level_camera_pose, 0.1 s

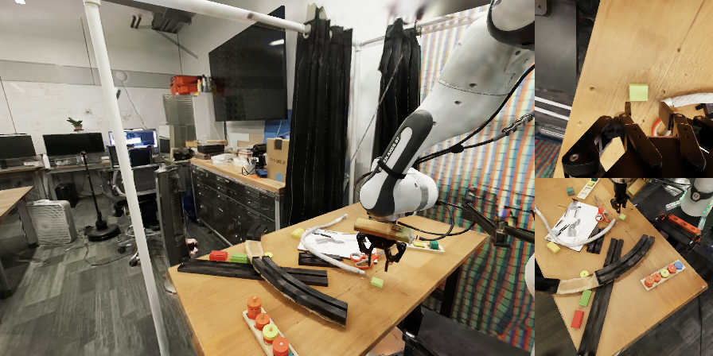R 337 453 644, 0 100 0, -82 0 57, 40. Camera 518, -1 24 97, 100 3 0
R584613411500600500418500557040

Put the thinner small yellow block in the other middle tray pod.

R584614410500600500418500557040
